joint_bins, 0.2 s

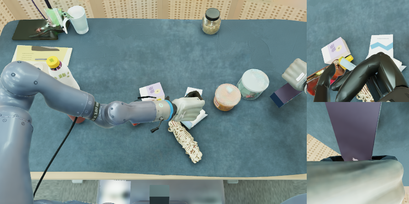R joints 40 -74 5 -53 -92 30 -27, 502 -491 96, 9 -48 -87, 80 55 -22, 49, tips -15 89 125, -25 131 142, -35 75 101, -46 77 80, -64 76 77. L joints -76 -92 -20 -93 25 21 137, 393 -57 124, 60 18 -78, -7 -96 -28, 86, tips 5 73 141, 15 149 146, 28 73 101, 37 82 77, 52 86 66. Camera 16 -3 872, 44 5 -90, 6 -100 -2

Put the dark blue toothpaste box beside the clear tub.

127 114 126 145 127 128 129 0 128 128 128 128 128 128 128 128 128 128 128 128 128 128 128 123 123 120 147 128 105 124 245 128 128 128 128 128 128 128 128 128 128 128 128 128 128 128
